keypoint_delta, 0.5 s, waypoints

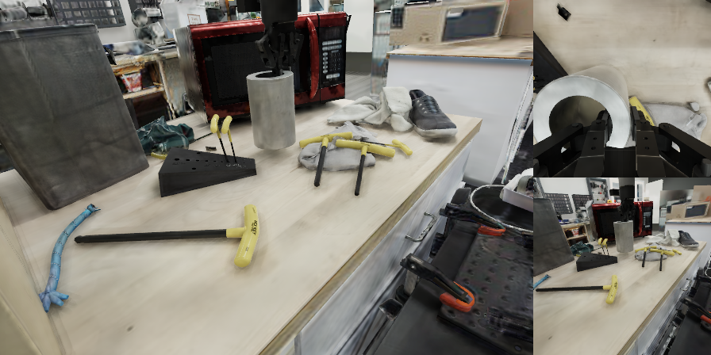R 26 126 687, 0 100 0, 70 0 71, 20. Camera 303, -4 49 87, 100 8 0

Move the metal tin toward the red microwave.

R517512563512500517484500487
